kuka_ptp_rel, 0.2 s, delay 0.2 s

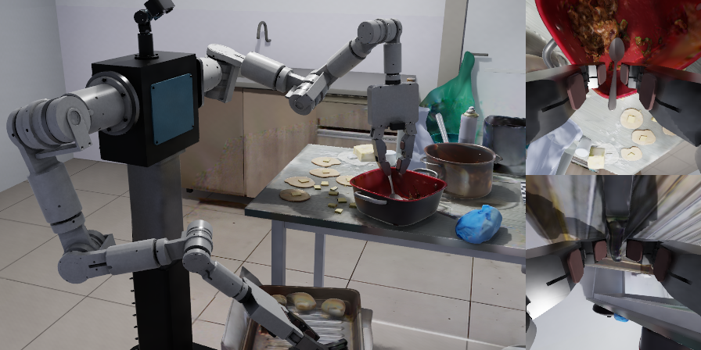R joints 106 -95 67 86 15 -58 -22, 613 -147 -238, 55 47 -69, -65 76 -1, 24. L joints -163 -91 115 -59 -29 121 26, 665 368 106, 10 -3 -99, -82 -57 -6, 39. Torso joints 342. Base. Head 20 57. Camera 1033 -1398 734, -40 85 -34, 90 43 0

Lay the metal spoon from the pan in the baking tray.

R: PTP_REL {A1 -1.24, A2 0.51, A3 0.24, A4 3.08, A5 -0.16, A6 -1.32, A7 0.46}
R: GRIP(55.6)
L: PTP_REL {A1 1.27, A2 -0.12, A3 0.41, A4 -0.62, A5 0.47, A6 -0.66, A7 -0.01}
L: GRIP(34.6)
SET_base({forward 0.0, left 0.0, turn_left -0.20})
